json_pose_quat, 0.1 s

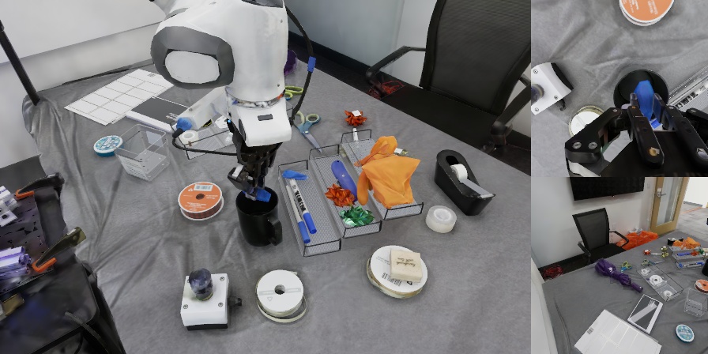R 515 -311 133, -4 8 -100, 91 42 0, 24. Camera 273 -745 601, 39 64 -66, 82 -57 -6
{"arm": {"position": [0.515, -0.311, 0.133], "rotation": [0.039, -0.538, -0.842, -0.024], "gripper": 0.024}}

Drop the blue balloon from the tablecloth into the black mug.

{"arm": {"position": [0.515, -0.312, 0.126], "rotation": [0.037, -0.538, -0.842, -0.024], "gripper": 0.000}}
